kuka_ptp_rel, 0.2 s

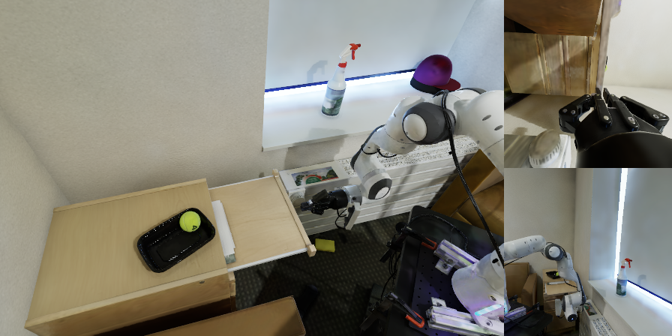R joints -36 73 -5 -102 98 86 -85, 533 -104 -45, 69 72 0, 0 -1 100, 15. Camera 387 560 822, 35 -61 -71, -86 -51 1

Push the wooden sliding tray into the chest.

PTP_REL {A1 0.63, A2 0.08, A3 0.61, A4 0.80, A5 0.71, A6 0.90, A7 0.73}
GRIP(14.9)
